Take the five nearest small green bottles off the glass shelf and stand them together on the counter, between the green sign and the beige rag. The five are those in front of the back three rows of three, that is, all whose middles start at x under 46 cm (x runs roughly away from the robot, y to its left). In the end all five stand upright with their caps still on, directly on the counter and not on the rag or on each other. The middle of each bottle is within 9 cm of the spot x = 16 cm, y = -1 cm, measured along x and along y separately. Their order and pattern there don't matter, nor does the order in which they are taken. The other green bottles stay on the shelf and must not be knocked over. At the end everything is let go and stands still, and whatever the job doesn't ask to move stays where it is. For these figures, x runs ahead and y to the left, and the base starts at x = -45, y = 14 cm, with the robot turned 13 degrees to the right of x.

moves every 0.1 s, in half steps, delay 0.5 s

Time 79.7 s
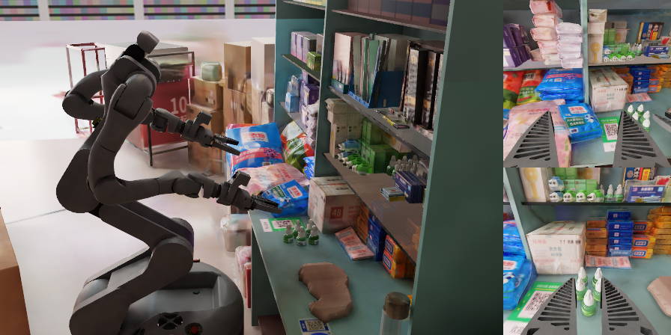C520 R527706697590537521522500402044e376654639 L488668763592539508508503400119e327611751 E500542

hold
hold
hold
hold
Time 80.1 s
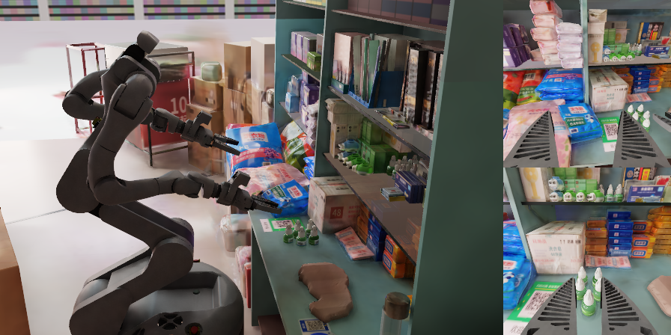C520 R527706697590537520522500402044e376654639 L488668763592539508508503400119e327611751 E500542

hold
hold
hold
hold
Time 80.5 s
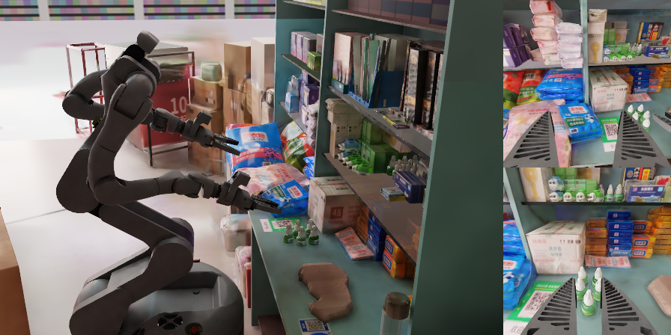C520 R527706697590537520522500402044e376654639 L488668763592539508508503400119e327611751 E500542

done
